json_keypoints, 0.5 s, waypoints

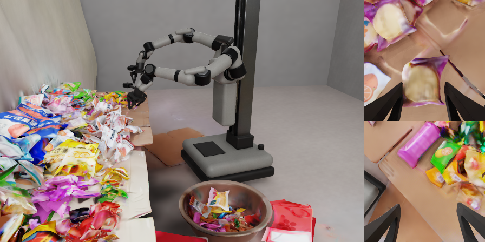R 461 -366 108, 19 17 -97, 65 -76 0, 67. L 575 4 56, 27 -39 -88, -82 -57 0, 48. Camera 901 1768 613, -31 -88 -34, -94 33 0
{"right": {"points": [438.2, -386.3, 224.0, 433.0, -332.8, 108.1, 489.4, -399.6, 107.8]}, "left": {"points": [541.8, 51.1, 161.2, 546.9, -15.3, 55.9, 602.6, 22.9, 56.1]}}

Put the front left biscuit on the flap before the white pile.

{"right": {"points": [438.1, -386.4, 224.0, 433.0, -333.0, 108.1, 489.4, -399.7, 107.7]}, "left": {"points": [460.1, 75.8, 163.9, 496.1, 20.1, 58.9, 525.0, 77.2, 58.0]}}
